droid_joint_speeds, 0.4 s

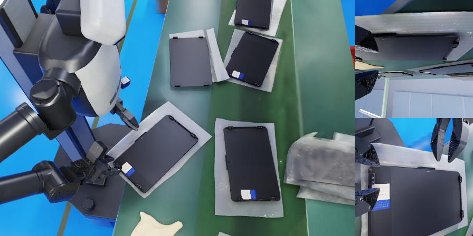R joints 84 -55 -9 -140 -8 9 10, 80 -177 46, 33 56 -76, 83 -56 -5, 39. L joints 59 18 -29 -116 73 -7 -20, 133 -12 73, 79 -55 -27, 23 -15 96, 33. Camera 404 -660 1242, -7 52 -85, 99 14 0

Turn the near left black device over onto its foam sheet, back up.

[-0.09, 0.01, 0.13, 0.05, 0.07, 0.00, -0.06, 0.59, 0.00, 0.00, 0.00, 0.00, 0.00, 0.00, 0.00, 0.65]
